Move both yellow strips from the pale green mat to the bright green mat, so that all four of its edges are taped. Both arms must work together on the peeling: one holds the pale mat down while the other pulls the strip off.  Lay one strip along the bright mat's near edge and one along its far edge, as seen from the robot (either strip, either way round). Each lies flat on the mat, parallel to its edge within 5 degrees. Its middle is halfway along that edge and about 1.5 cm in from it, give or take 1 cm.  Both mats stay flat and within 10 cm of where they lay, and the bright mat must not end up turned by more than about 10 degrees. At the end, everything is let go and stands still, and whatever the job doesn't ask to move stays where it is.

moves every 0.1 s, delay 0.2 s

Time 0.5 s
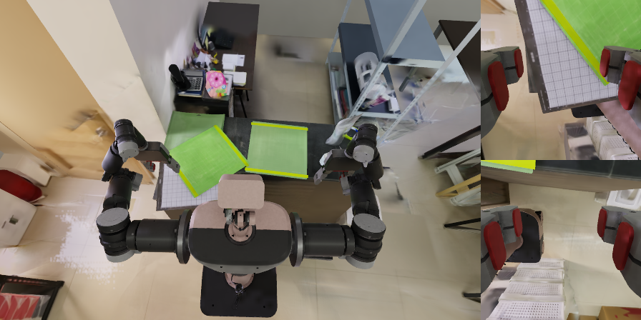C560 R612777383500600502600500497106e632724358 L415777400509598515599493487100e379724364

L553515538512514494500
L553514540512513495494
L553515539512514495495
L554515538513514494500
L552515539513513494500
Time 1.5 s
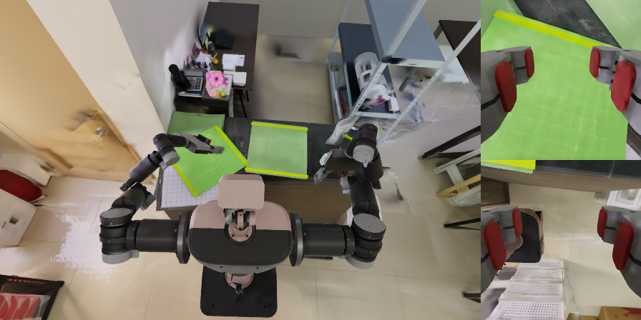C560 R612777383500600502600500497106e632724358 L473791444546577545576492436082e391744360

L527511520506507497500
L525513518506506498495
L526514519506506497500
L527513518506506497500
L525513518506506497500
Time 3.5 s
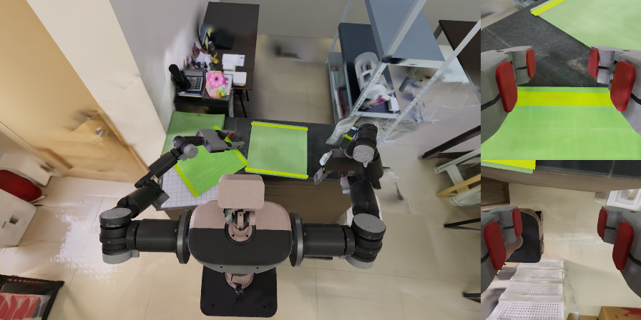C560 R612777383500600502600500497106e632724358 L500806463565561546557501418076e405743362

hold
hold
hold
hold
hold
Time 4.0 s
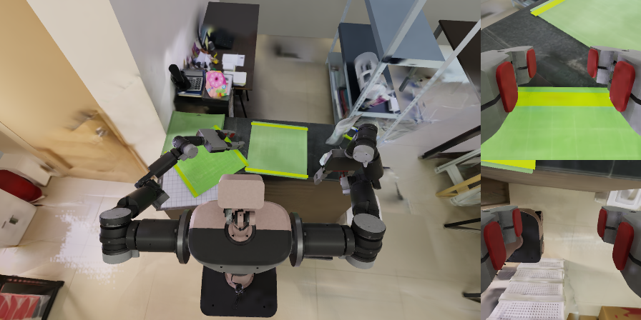C560 R612777383500600502600500497106e632724358 L500806463565561546557501418076e405743362

hold
hold
hold
hold
hold
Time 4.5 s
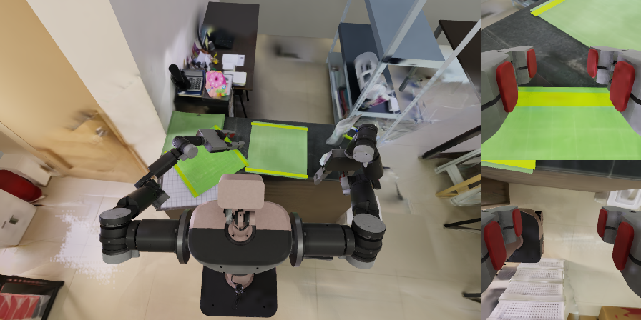C560 R612777383500600502600500497106e632724358 L500805463565561546557501418076e405743362

hold
hold
hold
hold
hold
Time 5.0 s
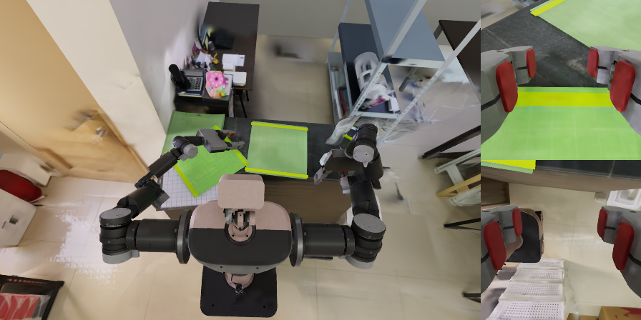C560 R612777383500600502600500497106e632724358 L500805463565561546557501418077e405743362

hold
hold
hold
hold
hold
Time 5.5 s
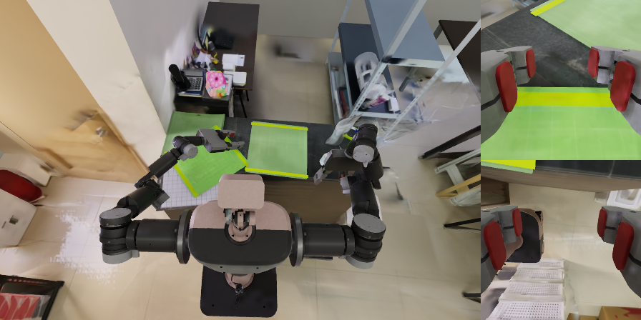C560 R612777383500600502600500497106e632724358 L500805463565561546557501418078e405743362

hold
hold
hold
hold
hold
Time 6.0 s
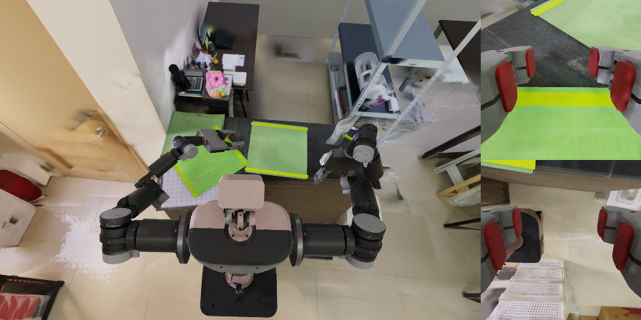C560 R612777383500600502600500497106e632724358 L500805463565561546557501418078e405743362

hold
hold
hold
hold
hold
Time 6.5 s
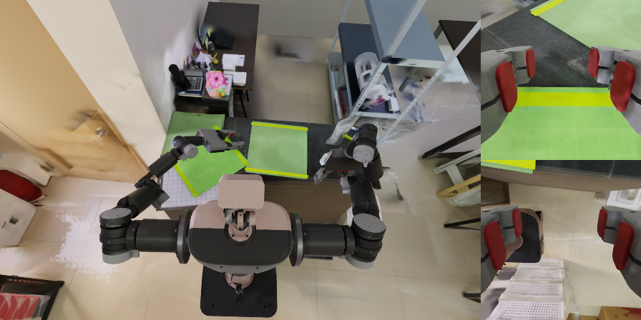C560 R612777383500600502600500497106e632724358 L500805463565561546557501418077e405743362

hold
hold
hold
hold
hold
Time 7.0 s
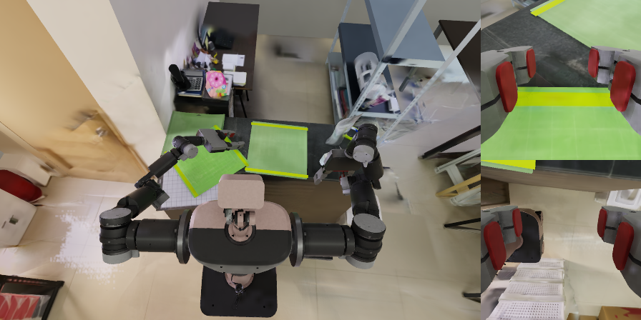C560 R612777383500600502600500497106e632724358 L500805463565561546557501418076e405743362

hold
hold
hold
hold
hold
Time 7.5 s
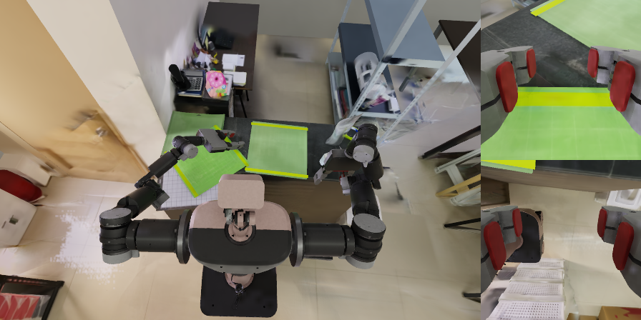C560 R612777383500600502600500497106e632724358 L500805463565561546557501418076e405743362

hold
hold
hold
hold
hold
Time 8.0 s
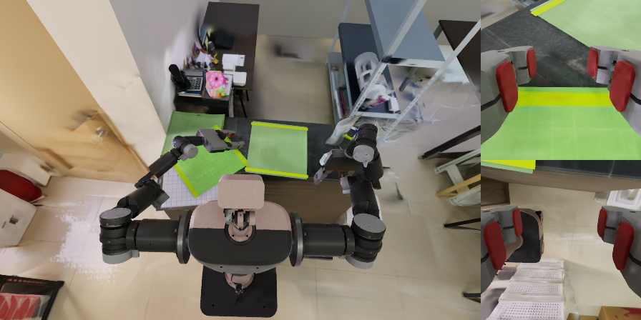C560 R612777383500600502600500497106e632724358 L500805463565561546557501418076e405743362

hold
hold
hold
hold
hold
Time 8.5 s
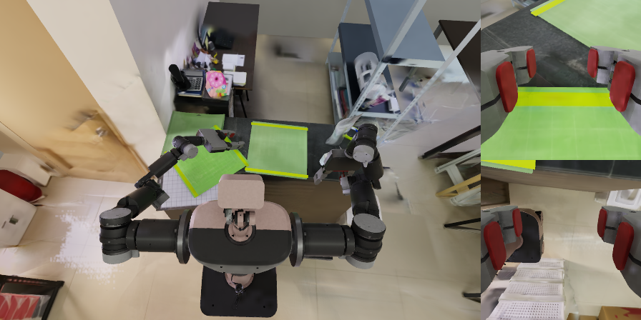C560 R612777383500600502600500497106e632724358 L500805463565561546557501418077e405743362

hold
hold
L500501500
L500502499
L500502500
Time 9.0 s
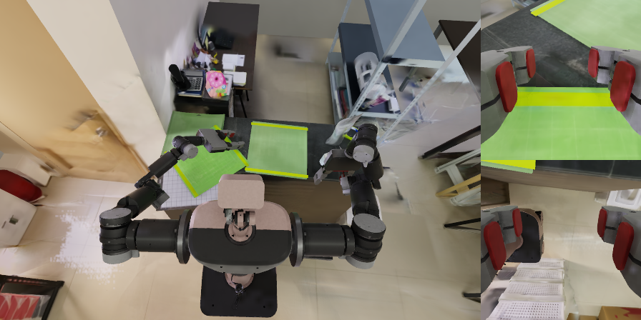C560 R612777383500600502600500497106e632724358 L501805463565561546557501418078e405743362

L500503500
L500502500
hold
L500502500
L500503500
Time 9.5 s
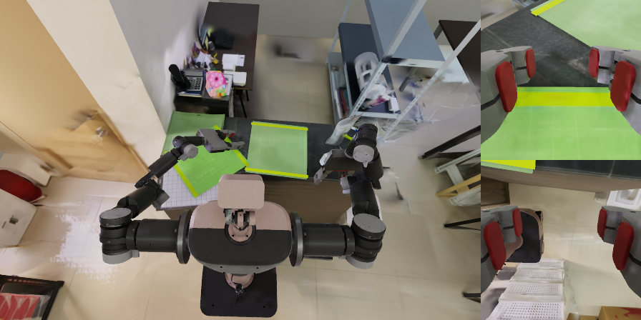C560 R612777383500600502600500497106e632724358 L500806464564561546557502418078e406743362

L500502500
L500502500
L500502500
L500503500
L500503500
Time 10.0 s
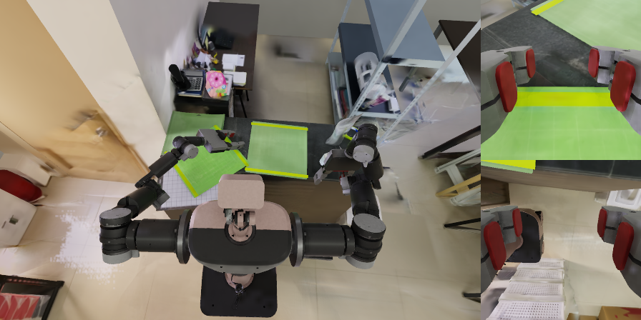C560 R612777383500600502600500497106e632724358 L500806464564561547557502418077e406743362

L500502500
L500502500
L500503500
L500502500
L500503500
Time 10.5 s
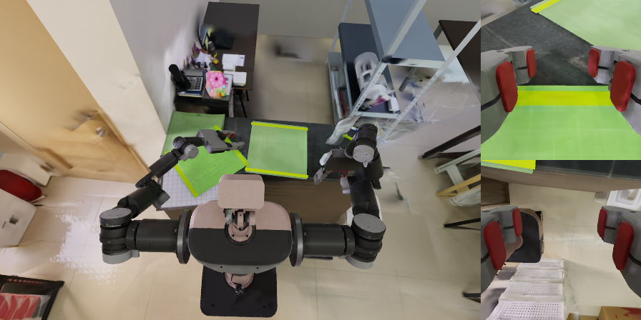C560 R612777383500600502600500497106e632724358 L500807464564560547557502418076e406743362

L500503500
hold
L500502500
L500503499
L499503500
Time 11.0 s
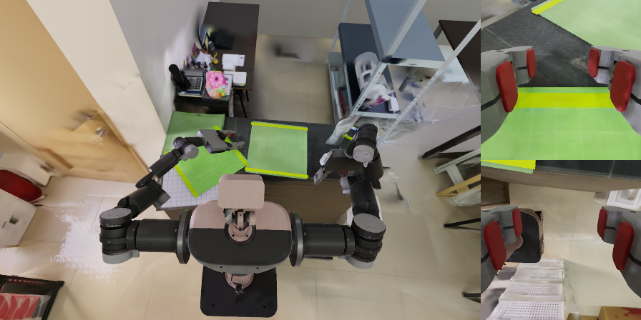C560 R612777383500600502600500497106e632724358 L501808465565560547557503418077e406743362

L500500500
L500500500
L500501499
L499499499
hold
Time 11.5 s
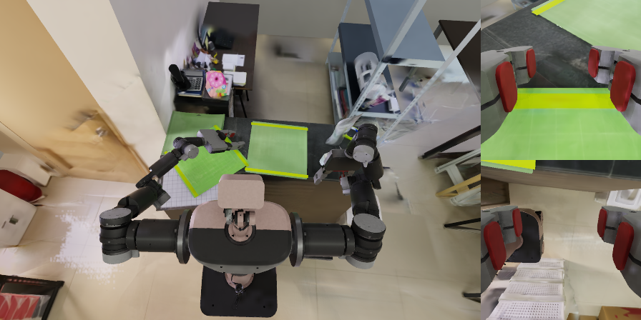C560 R612777383500600502600500497106e632724358 L501807465565559547557503418077e406743362

hold
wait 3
L497501498
L494501495
L491501493
L490501492
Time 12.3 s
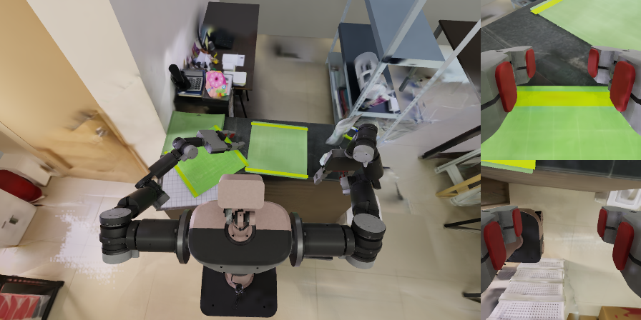C560 R612777383500600502600500497106e632724358 L500807464565560547557502418077e405744362

L493501495
L493501496
L492500494
L493501494
L493501495
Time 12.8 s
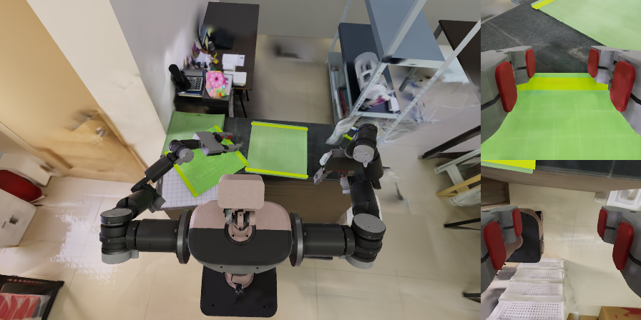C560 R612777383500600502600500497106e632724358 L496807461565559547557503418077e400747359

L493500495
L494501495
L494501496
L495501497
L495501497
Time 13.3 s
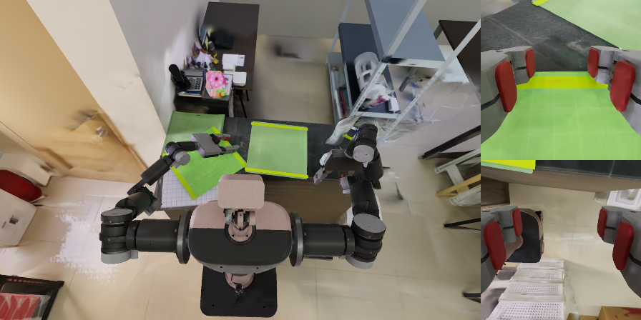C560 R612777383500600502600500497106e632724358 L493807458565559547557503418077e396750357

L495501497
L496501497
L496501497
L496501497
L497501498
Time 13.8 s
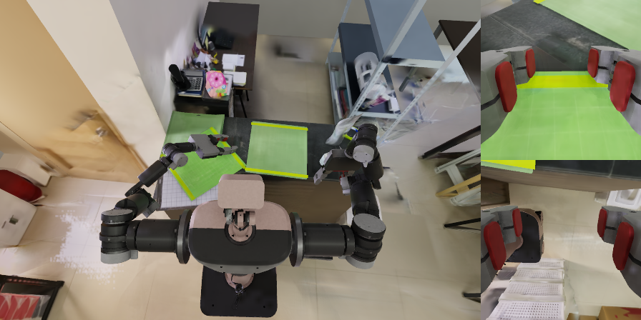C560 R612777383500600502600500497106e632724358 L491807457565559547557503418077e394751355

L497501498
L497501498
L498501499
L498501499
L497501498
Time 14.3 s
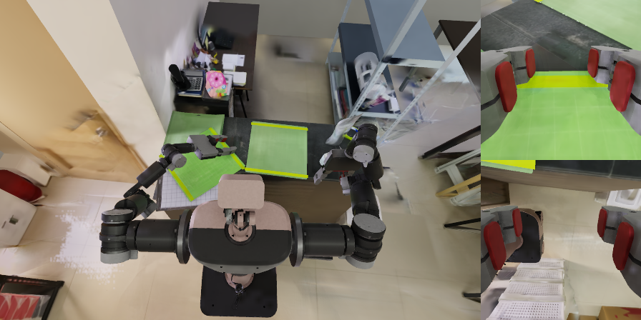C560 R612777383500600502600500497106e632724358 L489807456565559547557503418077e392752354

L497501498
L498501498
L498501498
L498501499
L498501499
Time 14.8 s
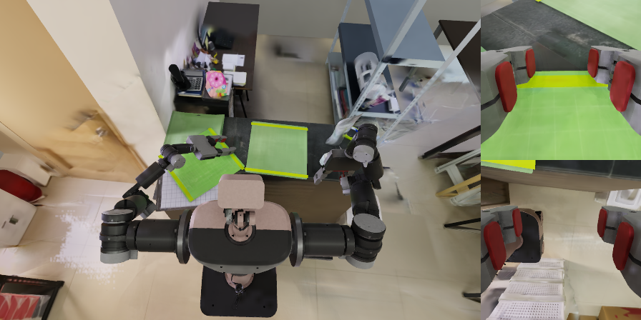C560 R612777383500600502600500497106e632724358 L488807455565559547557503418077e391752354

L497501498
L497501498
L498501499
hold
hold
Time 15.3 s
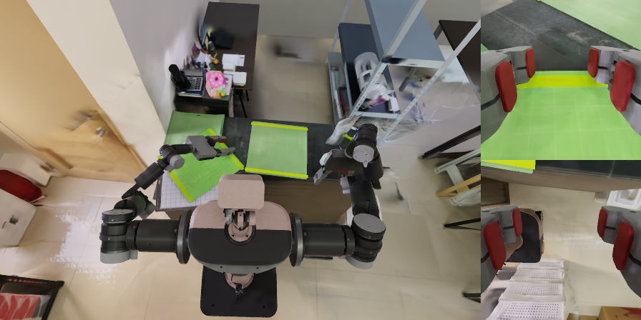C560 R612777383500600502600500497106e632724358 L487807454565559547557503418077e390752353

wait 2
L498501498
L497501497
L497501498
L497501498
L497501498
L498501499
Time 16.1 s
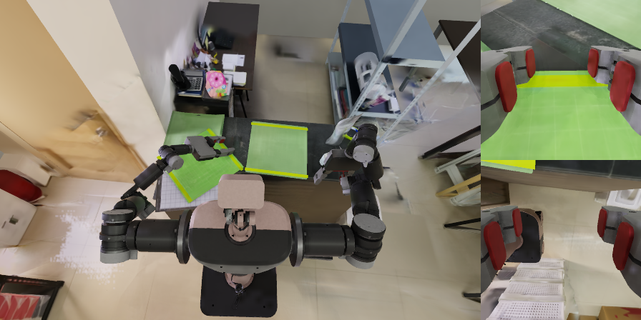C560 R612777383500600502600500497106e632724358 L486807453565559547557503418077e389753353

L498501499
L498501498
L498501498
L497501498
L497501499
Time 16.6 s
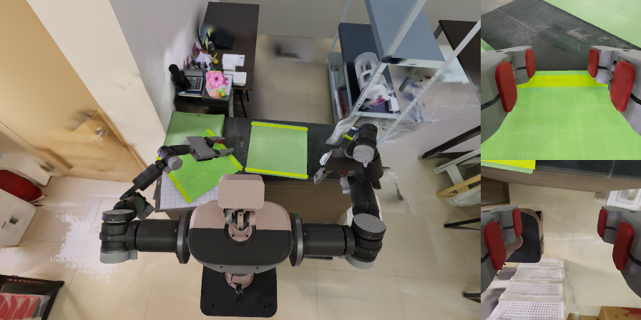C560 R612777383500600502600500497106e632724358 L485807453565559547557503418077e388753352

L498501499
L498501498
L497501498
L497501498
L498502499
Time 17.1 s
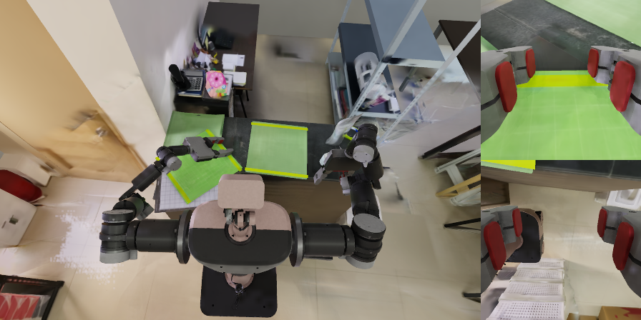C560 R612777383500600502600500497106e632724358 L484807452565559547557503418077e387753351

hold
hold
hold
R498502503500506500500 L503493502500500500495
R495504506500512500500 L507486505500500500495
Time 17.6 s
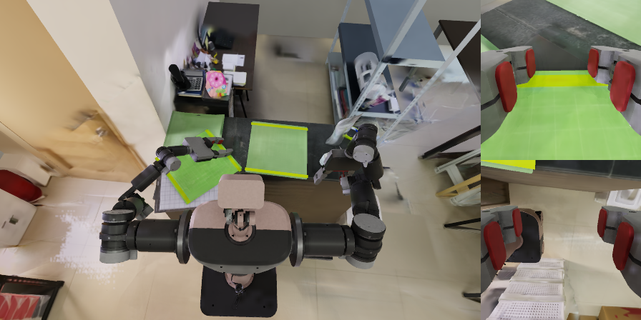C560 R612777383500600502600500497106e633724358 L484807452565559547557502418077e388753351

R491508510499521500486e505494501 L520483508500498500491
R487511514498530500486e504492502 L532484508500495500488
R487512516498535499489 L545486507500493501480
R486513516498537499492 L554488509500492501484
R484513517499537499491 L555493507500492500493
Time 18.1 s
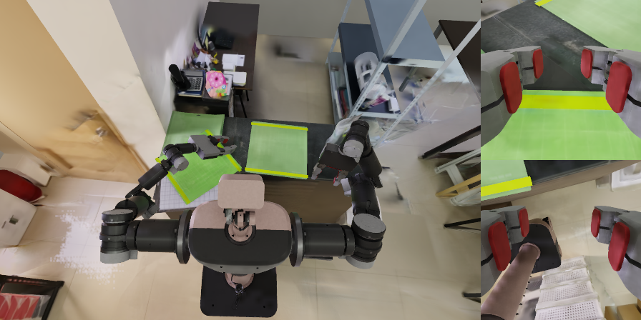C560 R608781389501600500591499458084e632723359 L493803454561561550562501422044e397753354

R484513518499537499490 L552496507500492500483
R484514517498537500489e484498506 L547504507500493500488
R484514517498537500489e484497505 L541511507500494500492
R486515516499533499495 L530512503500496500500
R487518514499530499491 L521507502500498501496
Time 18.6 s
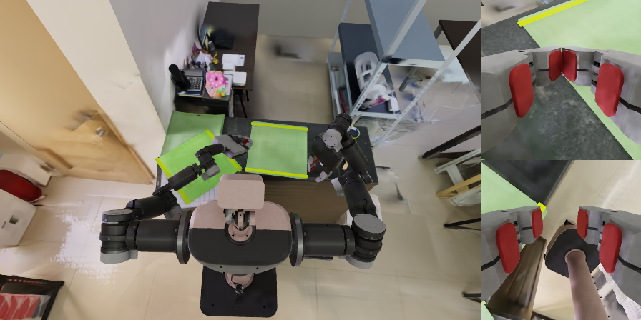C560 R599788399501600497540497408056e623724363 L519803458552562559574502433013e424751354

R489525510499525500494 L511502501500499500495e504490506
R491530509499520500500 L501502500500500500505e494496506
R493526506499515500500 L499500501
R495521504499511500500
R498511502499506500500
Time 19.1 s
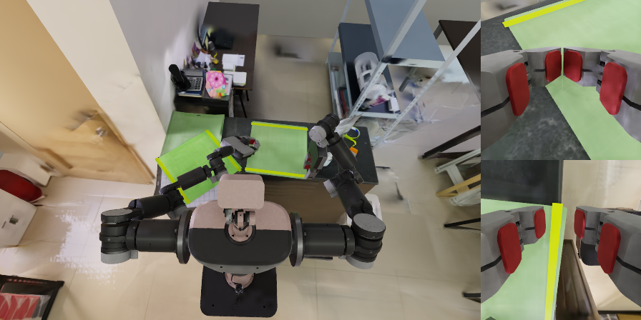C560 R593800406499600496491496400045e616727364 L526806459550562560576501435008e431746354

R500502499
hold
hold
hold
hold
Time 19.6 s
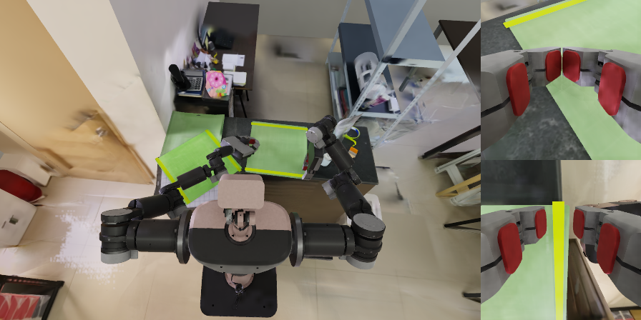C560 R592804407499600495483495402043e615729363 L526805459550562560576501435008e431746355

hold
R499501500
R498501501 L500501500
R498501501
R498501500
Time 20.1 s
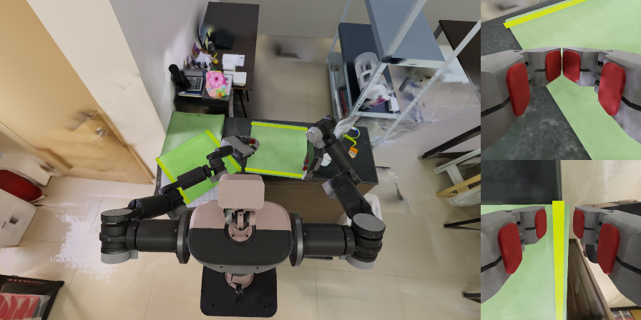C560 R592805407499600495483494402042e615729363 L526805459550562560576502435008e431746355

R498501500 L500501500
R498501501 L500502500
R498501501
R499502500 L500502500
R500502500 L500503500
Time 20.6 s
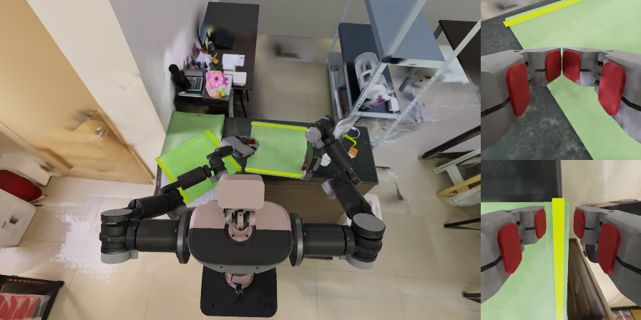C560 R591805407499600494483494402042e614729363 L526806459550562560576502435008e431746355

R500503500 L500503500
hold
L500502500
R500502500 L501502500
R500503500 L501502500
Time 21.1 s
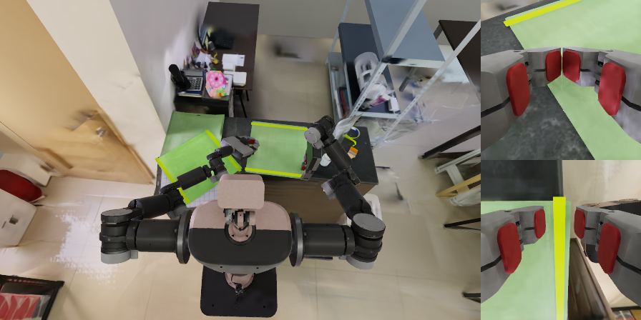C560 R591806407499600495483495402044e614729363 L526807460550562560576502435008e431746355

R500503500 L500502500
R500502500 L500503500
R500502500 L500503500
hold
R500502500 L500502500
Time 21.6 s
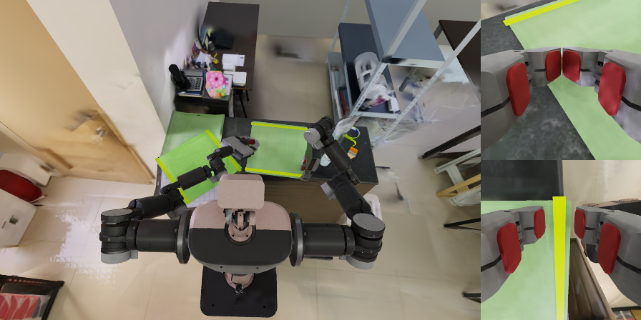C560 R591807407499600495483495402045e614730363 L526807460550562561576503435008e431746355

R500502500 L500503500
R500502500 L500503500
R500502500 L500503499
R500503500 L500503500
R500503500 L500503500
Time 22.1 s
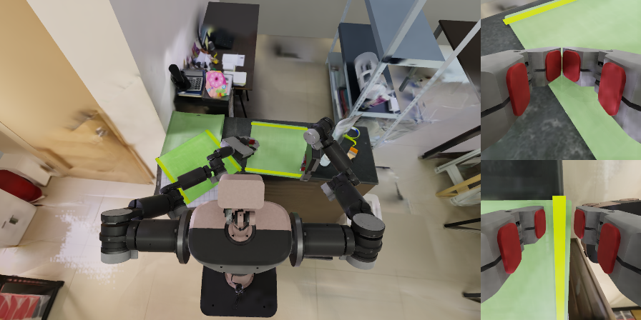C560 R590808407499600495483495402045e614730363 L526808460550562561576503435008e431746354

R500502500 L500502500
R500502500 L500502500
R500503500 L500503500
L500503500
L500500500
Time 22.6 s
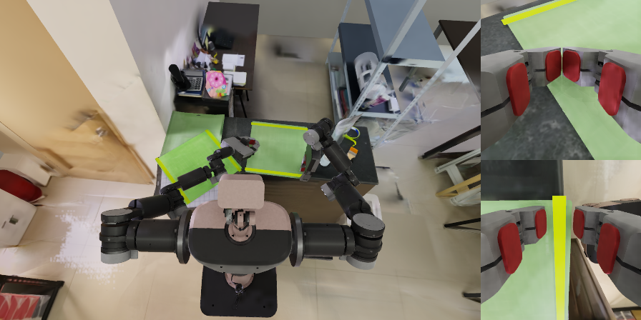C560 R590809407499600495483495402043e614731363 L527808460551561561576503435008e431746354

L500500500
hold
L500500499
hold
L500501500
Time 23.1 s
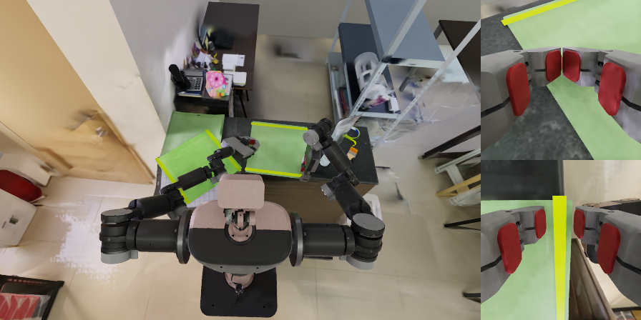C560 R590809407499600495483495402043e614731363 L527808460551561561576503435008e432746354

hold
hold
hold
hold
hold
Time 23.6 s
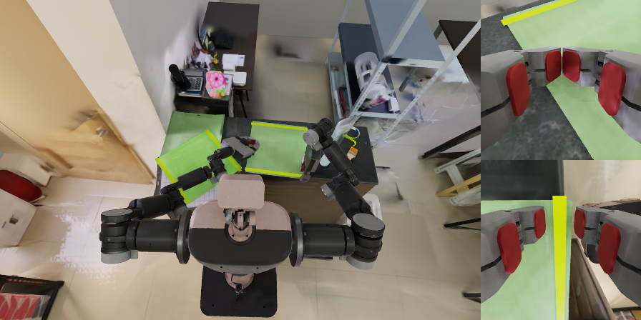C560 R590809407499600495483495402044e614731363 L527808460551561561576503435008e432746354

hold
hold
hold
hold
hold
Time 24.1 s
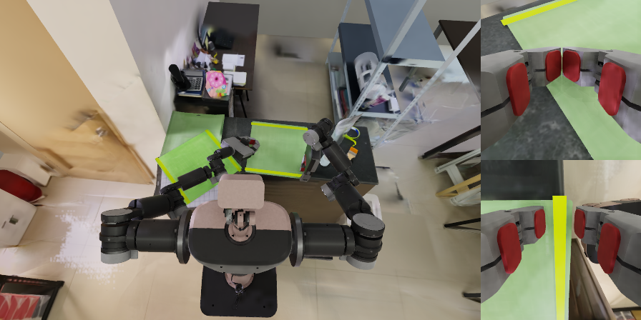C560 R590809407499600495483495402045e614731363 L527808460551561561576503435008e432746354

R500501500
R500502500
hold
R500502500
R500503500
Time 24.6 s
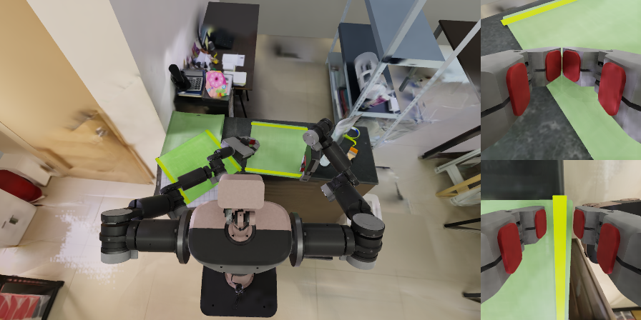C560 R590810407499600495483495402043e614731363 L527808460551561561576503435008e432746354

R500502500
R501502500
R500500500
R500500500
R500500500
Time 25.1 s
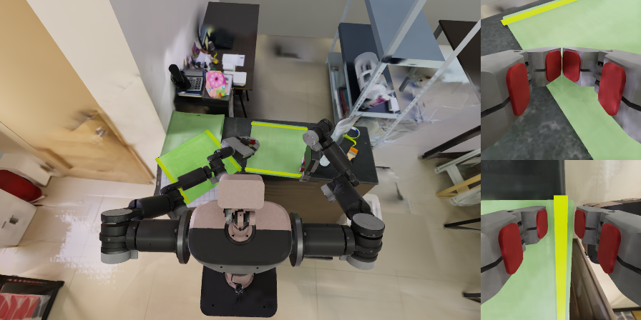C560 R590811408499600495483495402042e614732362 L527808460551561561576503435008e432746354

R500499500
R500498499
R499498499
hold
hold
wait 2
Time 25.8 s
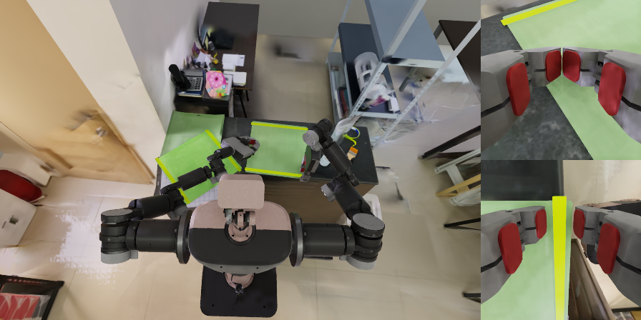C560 R590810407499600495483495402042e614731362 L527808460551561561576503435008e432746354

hold
hold
hold
R500500498501500500495
R500501495503500500500
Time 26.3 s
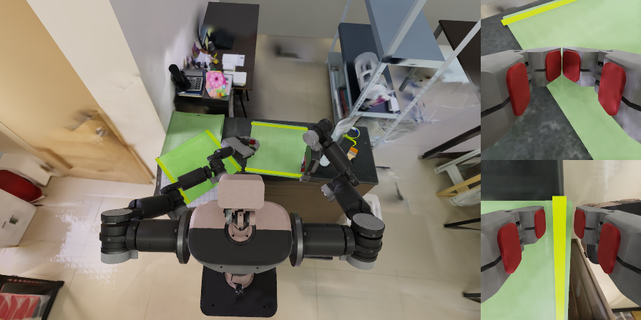C560 R590810407499600495483495402044e614732362 L527808460551561561576503435008e432746354

R500502493503499499500
R499502494503499499500
R498503494508504499500
R497504494513508499500
R497504494510511499500
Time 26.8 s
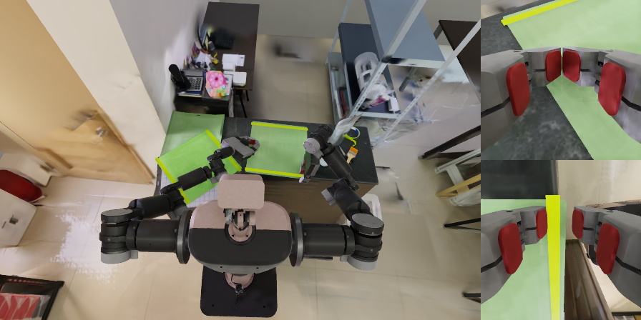C560 R590810405500600502482502402039e615738359 L527808460551561561576503435008e432746354

R496503495505514499500
R496501496502515499500
R496501496500516500500
R497500497500516500500
R498500497500516500500
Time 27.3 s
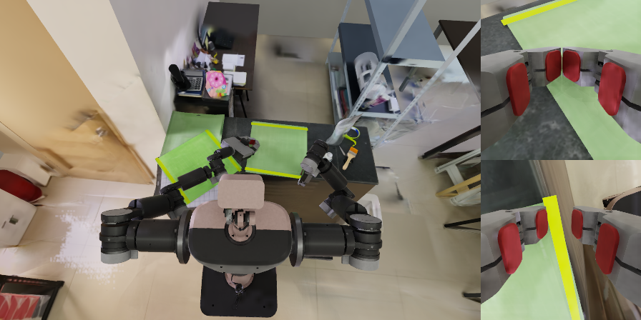C560 R589812403506599513458514410038e613748354 L527808460551561561576503435008e432746354

R497501497500516500500
R496501497500515500500
R496500496500509500500
R496500494500503500500
R497501494
